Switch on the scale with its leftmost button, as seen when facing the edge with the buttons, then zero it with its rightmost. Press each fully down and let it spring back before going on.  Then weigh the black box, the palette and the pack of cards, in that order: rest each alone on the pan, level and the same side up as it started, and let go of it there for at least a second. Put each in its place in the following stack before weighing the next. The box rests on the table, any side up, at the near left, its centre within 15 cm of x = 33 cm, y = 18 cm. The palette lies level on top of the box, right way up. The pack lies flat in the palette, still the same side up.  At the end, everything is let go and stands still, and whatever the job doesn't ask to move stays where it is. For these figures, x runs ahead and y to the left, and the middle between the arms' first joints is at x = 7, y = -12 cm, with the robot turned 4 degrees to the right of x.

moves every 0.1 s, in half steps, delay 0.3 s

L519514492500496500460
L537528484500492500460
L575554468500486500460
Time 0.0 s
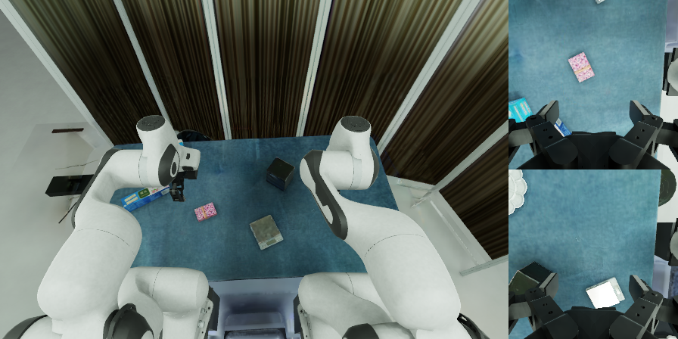C556 R558704366500600500498500400085e557619247 L434705367502600499498499400085e432620249

L608580454500480500460
L632598440500476500460
L638606429502474501460
L635606427503474500474
L632604427503472500490
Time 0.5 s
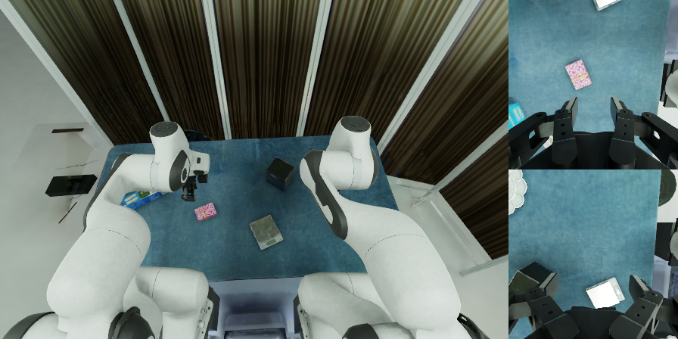C556 R558704366500600500498500400085e557619247 L446713364501600498506498400026e432620249

L629602430503472500500
L628602432502472501500
L630608436500472500500
L634614437497472500499
L630622439494470498499
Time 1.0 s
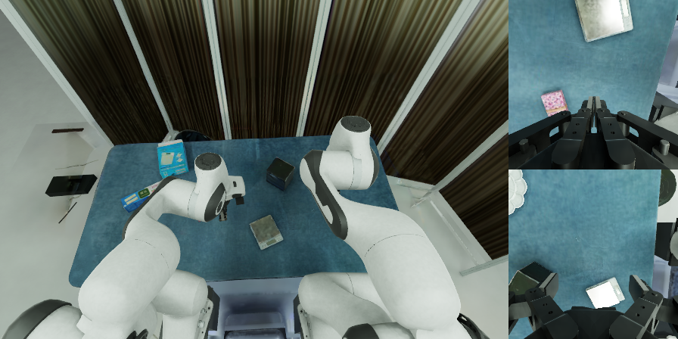C556 R558704366500600500498500400085e557619247 L471730352500600501522501402001e433619250

L630628439491468498499
L612630445490474497499
L600628453490482497499
L573620467488488496499
L551614482488492498499
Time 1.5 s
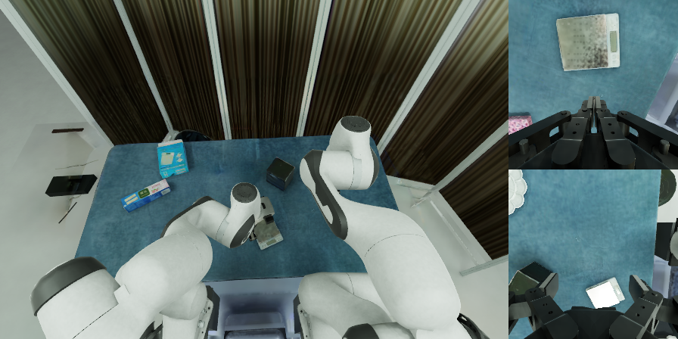C556 R558704366500600500498500400085e557619247 L493749342499600504538505408001e440615264

L532582490488494496499
L523552493488494496499
L519526495489496494499
L514510496
L511504496
